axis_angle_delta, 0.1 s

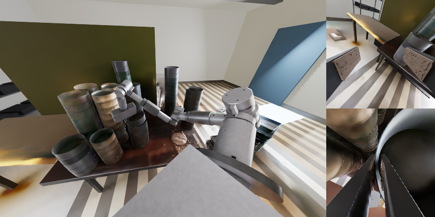R 649 -179 285, 36 -8 -93, 1 -100 8, 6. L 437 431 262, 93 -2 -38, 10 -95 31, 78. Base. Head -40 32. Camera 62 -36 747, 64 -55 -54, -65 -76 1

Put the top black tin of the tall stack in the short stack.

right position: 0.0 -0.2 0.1; rotation: 1.00 -0.02 0.01 3.8; gripper: 0.0
left position: 0.0 0.0 0.0; rotation: -0.62 -0.77 0.15 0.1
base: 0.0 0.0 0.0
